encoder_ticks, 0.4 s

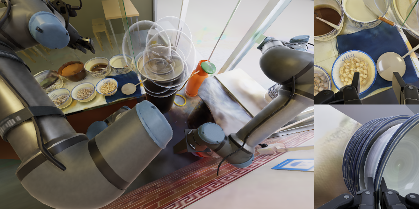R joints -130 -129 -63 -79 59 3, 399 -989 185, -35 -38 -86, -59 -62 51, 8. L joints -46 -54 -110 -84 69 41, 383 361 430, 49 -2 -87, -3 -100 0, 43. Camera -134 -2 747, 50 -2 -86, 0 -100 2
571,578,1326,1153,2723,2083,8,1529,1429,799,1089,2836,2512,43

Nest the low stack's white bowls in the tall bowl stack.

572,571,1313,1168,2720,2083,38,1529,1429,799,1089,2836,2512,42
